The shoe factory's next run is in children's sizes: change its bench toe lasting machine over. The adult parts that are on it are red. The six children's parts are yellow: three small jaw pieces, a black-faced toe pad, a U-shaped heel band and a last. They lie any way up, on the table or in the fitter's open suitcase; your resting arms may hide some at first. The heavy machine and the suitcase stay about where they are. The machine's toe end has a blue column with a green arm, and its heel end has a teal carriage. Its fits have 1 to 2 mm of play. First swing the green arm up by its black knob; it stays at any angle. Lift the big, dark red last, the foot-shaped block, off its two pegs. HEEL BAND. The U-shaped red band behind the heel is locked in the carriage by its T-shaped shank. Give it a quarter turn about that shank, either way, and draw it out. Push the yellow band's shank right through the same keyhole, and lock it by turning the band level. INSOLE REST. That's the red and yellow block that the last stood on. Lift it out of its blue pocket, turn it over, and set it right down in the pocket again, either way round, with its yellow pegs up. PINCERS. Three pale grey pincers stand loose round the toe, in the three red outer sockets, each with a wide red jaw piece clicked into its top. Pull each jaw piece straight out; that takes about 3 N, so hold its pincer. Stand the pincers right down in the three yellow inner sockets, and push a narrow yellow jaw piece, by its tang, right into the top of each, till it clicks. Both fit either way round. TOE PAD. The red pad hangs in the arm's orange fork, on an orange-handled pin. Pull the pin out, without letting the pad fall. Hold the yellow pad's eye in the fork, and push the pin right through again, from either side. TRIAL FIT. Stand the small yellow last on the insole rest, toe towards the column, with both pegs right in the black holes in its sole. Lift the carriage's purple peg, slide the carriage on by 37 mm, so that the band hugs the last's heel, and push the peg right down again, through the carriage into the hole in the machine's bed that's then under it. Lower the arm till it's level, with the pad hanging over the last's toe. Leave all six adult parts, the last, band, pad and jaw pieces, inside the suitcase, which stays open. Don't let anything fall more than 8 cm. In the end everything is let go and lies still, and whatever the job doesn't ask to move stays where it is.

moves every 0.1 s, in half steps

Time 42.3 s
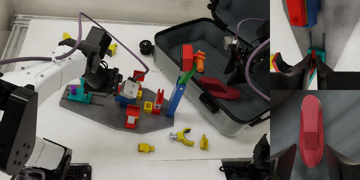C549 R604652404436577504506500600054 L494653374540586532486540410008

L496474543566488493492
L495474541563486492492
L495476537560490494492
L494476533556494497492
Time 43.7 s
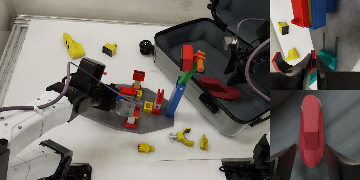C549 R604652403436577504506500600054 L494655376543567561488571430008

L501498504499496496492
L500500502499496496522
L500500500500498498522
R494488499499502490500 L490488485498500502520
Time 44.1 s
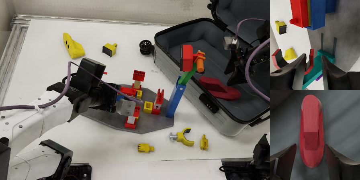C549 R604652403436577504506500600054 L494657375543568560491569428028

R490476497497506478500 L482472474499504506500
R470444502503504473500 L475458463499506506500
R451408509512500472500 L472448459501508506500
R434364517529498476500 L470446458501506506500
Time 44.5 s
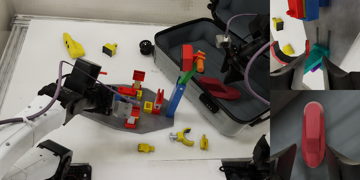C549 R600650403442582501505502600054 L491654371542569558491567426029

R427342516540498479500 L470446456501506504500
R426336506544500482500 L467440464498496500500
R425338500544500484500 L460436473496484497500
R420340506551504489500 L430430493489456495500
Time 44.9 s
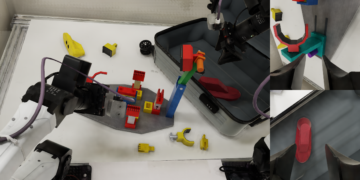C549 R584626405448584516497479598054 L484647364538571559498564424029

R415336515558508492500 L402424507487430496500
R406348520558512494495 L378406522494406487500
R399354527558516496495 L367398530499394480500
R385368527555524503493 L364398524512388470500
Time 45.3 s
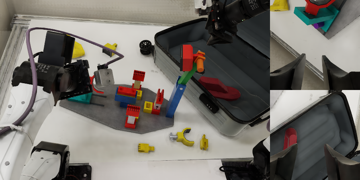C549 R567606404449579534492457590050 L467636367514573567538558428029

R375382529553530505500 L363396520522388465500
R362418524545536508495 L374408510529396462500
R353440519540542511500 L384416507535404461500
R354468507534544514500 L401434501532422468500
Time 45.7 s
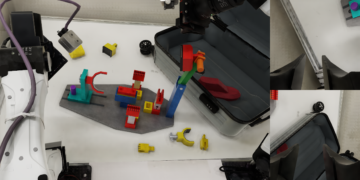C549 R547599402452574546494444583045 L449627367489569572577551462029

R355482499532546516500 L415442501529436476500
R363502486530546516500 L438446504525458489500
R370512477529548518500 L452446506522474497500
R378524464529546520500 L471448512519490506500
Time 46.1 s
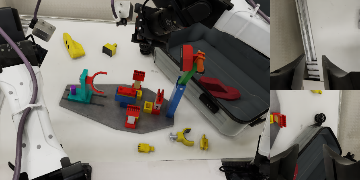C549 R521609395461572558501437578045 L438626364475568569591541493029

R385530457527546523500 L480448515517498510500
R396538447527540521500 L488450520515502510500
R402546442527538521500 L490452519516504512500
R419554448524530517500 L490452519516504512500
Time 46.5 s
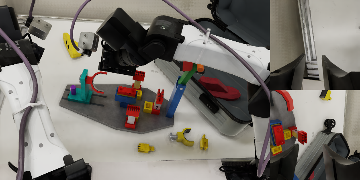C549 R507623385468569565507433574045 L437625364474567569591541495029

R429556453522524515500 L490454517516504512500
R443540479518516516500 L490458517514504512500
R454528500514512514500 L494468513509504509500
R463518523510508513500 L497484508505504507500
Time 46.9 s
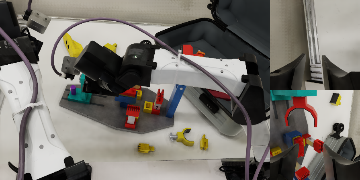C549 R498636377471567568508431572045 L436620366472562573590544498029

R468516536508504511500 L498494502
R475508540508504511500
R481502541507506509500 L500506498
R488494532507506509500 L502506498
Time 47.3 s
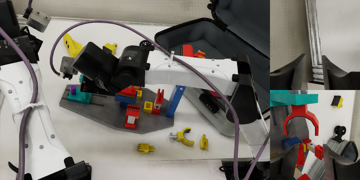C549 R496640381471567568509431572045 L436619367471561574589546497029

R488494518507504507500 L502506498
R485486510509504509500 L502506498
R485482508509504509500 L502506498
R487482508509504509500 L502506498
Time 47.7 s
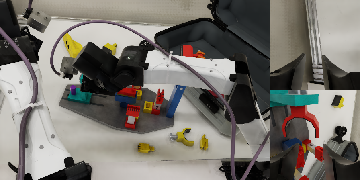C549 R496641382472568568509431572045 L436619367471561574589546497029

R487482508509504509500 L502506498
R489484508509504507500 L502506498
R493484509509504505500 L502506498
R497488508506504503500 L500506498
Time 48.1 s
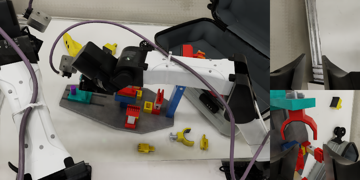C549 R495641383471566569511430571045 L436619367471561574589546497029

R499488506504502503500 L500506498
R499488504 L500506498
R498490502 L500504498
R500492500 L500504498
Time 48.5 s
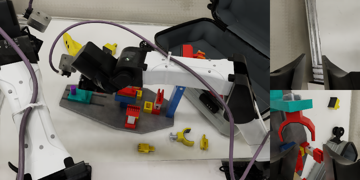C549 R494640383471564571512429569045 L436619367471561574589546497029

R502494498 L500506498
R502494498 L500504498
R502494500 L500504498
R502494500 L500504498
R502494498
R500494498
R500494498
R502494500
R502494500
R502494498
R494482503503496506500
R487468508503492510500
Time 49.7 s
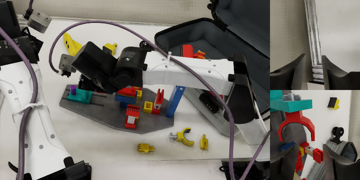C549 R494640384470564571512429569045 L436620367472562573589546496029

R488474514505490509500
R490482515503488510500
R493516521500492502489
R493546527497494496489
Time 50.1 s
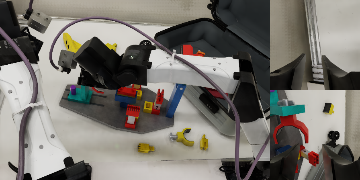C549 R493637385465561572512427567042 L436620367472562573589545496029

R488544530498498498486
R484542528498498498493
R488554518495498495495
R495568509492498489500
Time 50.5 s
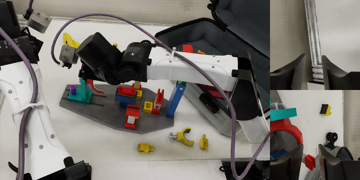C549 R492636389465559573514426566029 L436620367472562573589545496029

R494566503492496489500
R496558501493498491500
R496554501495498493500
R496552501495498493500
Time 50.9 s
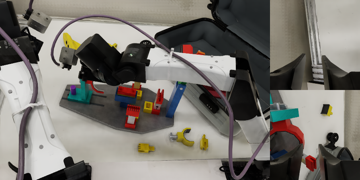C549 R492638389465560572513427567029 L436620367472562573589545496029

R496554501495498493500
R498554500493498491500
R500552500495498491472
R500548500495498491472
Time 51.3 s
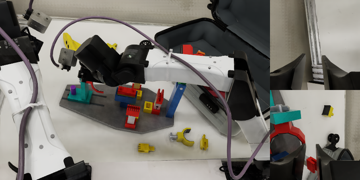C549 R491639389464560572512427567019 L436620367472562573589545496029

R502542502495498493482
R504520497496498497500
R502514488494498497500
R500510486496498497500
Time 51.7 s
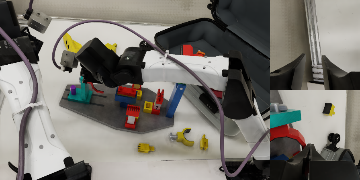C549 R493643393467560573511426567000 L436620367472562573589545496029

R510496481501506492500
R521486477506514487500
R517480478512518486500
R507476477514516486500
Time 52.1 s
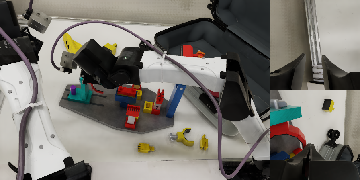C549 R494643392472561574511425565000 L436620367472562573589545496029

R496476484523510491500
R487476490527504494500
R487456490539504503500
R484438488549504506500
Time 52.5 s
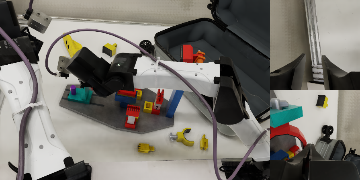C549 R494642391478555581509419558000 L436620367472562573589545496029

R486440484551502507500
R487438478549500508500
R486440474543498508500
R488442471539498507500
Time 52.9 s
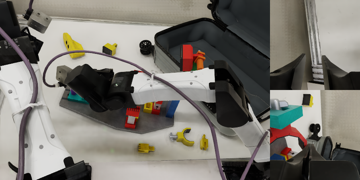C549 R494641390481534592505407535000 L436620367472562573589545496029

R488446471535500507500
R488448471533498508500
R488460473529498506500
R493470479529500504500
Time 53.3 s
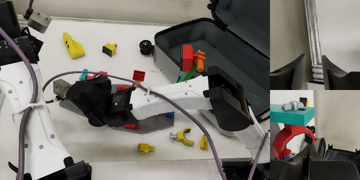C549 R491644385477525594499403526000 L436620367472562573589545496029

R501458492531508508500
R508450503532512510500
R512448502530514510500
R514446498530514510500
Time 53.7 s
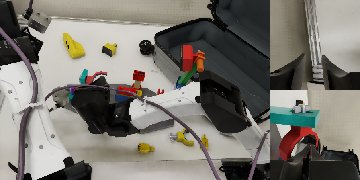C549 R491645385475517595497401517000 L436620367472562573589545496029

R516444496528514510500
R517450494526514511500
R517458494521514509500
R517460494519514510500
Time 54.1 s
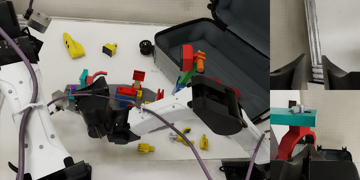C549 R490645384475507596496400506000 L436620367472562573589545496029

R518466496515514508500
R518470496511512507500
R512468502507510509500
R507464509506506511500
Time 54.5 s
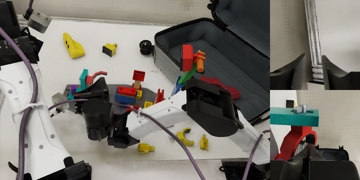C549 R490645384475503597495400502000 L436620367472562573589545496029

R513452506504506514500
R519444506504506516500
R525446505504508516500
R527442505504508516500
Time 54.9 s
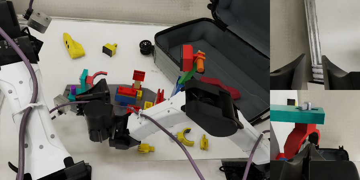C549 R492647384475504597493400502000 L436620367472562573589545496029

R523444505504508516500
R521448505504508516500
R517442506504508516500
R515438506504508518500
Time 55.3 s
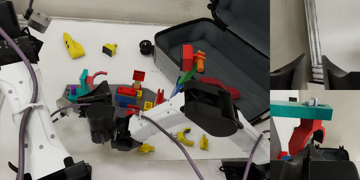C549 R493649384475504597492400502000 L436620367472562573589545496029

R513436506504508516500
R513436506504508516500
R513436506504508516500
R513436506504508516500
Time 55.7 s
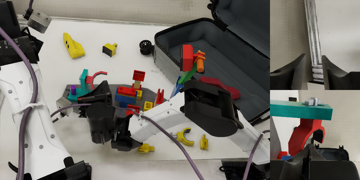C549 R493649383475504597492400502000 L436620367472562573589545496029

R511438505504506516500
R508444503502506516500
R508458503502506512500
R506482503501504506500
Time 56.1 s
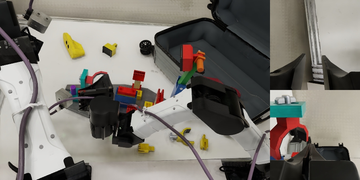C549 R494640383476500597500400500000 L436620367472562573589545496029

R502502502
R500512502
R498512502
R498512502
R498512502
R498512502
R498512502
R498510502
R498510500
R498510500
R496510499
R493506491498500500500
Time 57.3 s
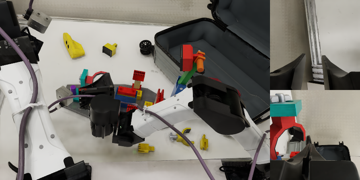C549 R494640384477500597501400500000 L436620367472562573589545496029

R489502481496502503500
R485514482490494497500
R486524484485486494500
R489524479481482492500
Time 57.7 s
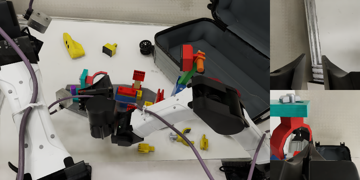C549 R494642384478503597498400503000 L436620367472562573589545496029

R495510476477480493500
R503496473473480495514
R508478471472480500506
R505464475469482506509
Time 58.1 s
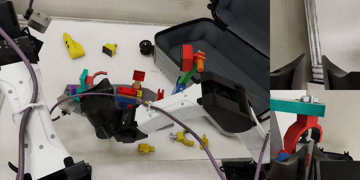C549 R493647383471515594491401513009 L436620367472562573589545496029

R503462479465482509500
R503476479460482505513
R505484477456482504509
R505484475450484507515
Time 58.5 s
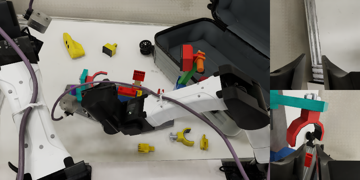C549 R494647380463533587487406531018 L436620367472562573589545496029

R509478477447488511509
R514470480444492515515
R517464480440496520509
R522456481438502522514
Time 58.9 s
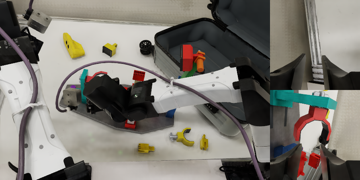C549 R496647379459553575488416553035 L436620367472562573589545496029

R523450479437506526508
R526442484439512530506
R529438488440516532500
R518440500450516533500
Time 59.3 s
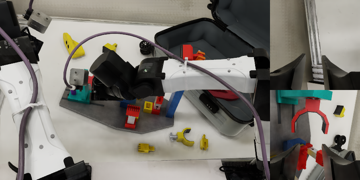C549 R499644379457567561501433574041 L436620367472562573589545496029

R508444511460514532500
R488460520477506525500
R471470522491498521500
R468482518498496514500
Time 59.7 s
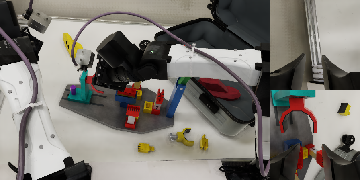C549 R499641384455569556510442581041 L436620367472562573589545496029

R468494514499496510500
R473498510501496508500
R480496505501496506500
R484488504501496506500
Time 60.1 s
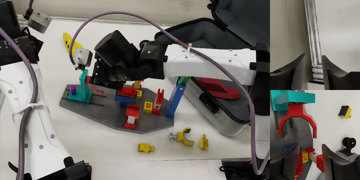C549 R497642385454570555510443581041 L436620367472562573589545496029

R486484502503498508500
R486484502503498508500
R486484502503498508500
R488486502501498506500
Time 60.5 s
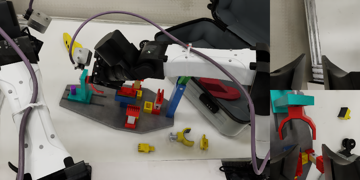C549 R496642385453569555511443581041 L436620367472562573589545496029

R492488501
R494490501
R496494501
R498496500
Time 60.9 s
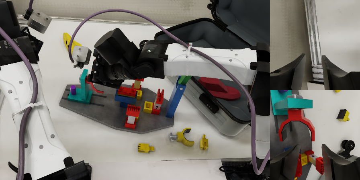C549 R495641385451568555511443581041 L436620367472562573589545496029

hold
hold
hold
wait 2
R501522506498496500500
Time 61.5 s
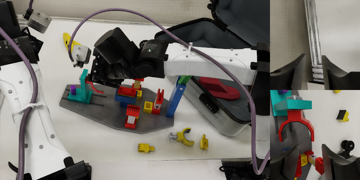C549 R495640385450568555511443581041 L436620367472562573589545496029

R500540514496492503500
R491538523497494504494
R490536528499496504494
R485532524500498502488
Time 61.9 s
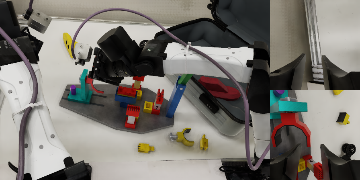C549 R494642389448567553512444582036 L436620367472562573589545496029

R482538518500498500492
R487532508500498498494
R490520501
R492504499
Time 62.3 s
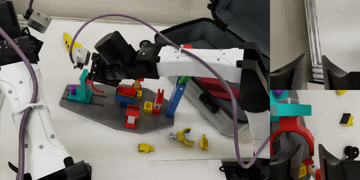C549 R493648391449568553511444582029 L436620367472562573589545496029

R492494499
R492494499
R494496499
R496498499
